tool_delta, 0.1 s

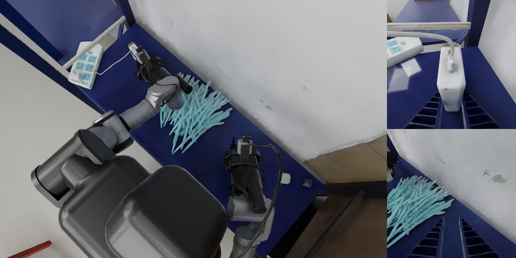R 161 947 154, -3 50 87, 100 -1 4, 27. L -229 1072 514, -55 42 72, 79 0 61, 29. Camera 1126, 0 98 19, 100 0 0

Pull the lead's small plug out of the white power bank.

R500500500500500500499 L500500500500500500471
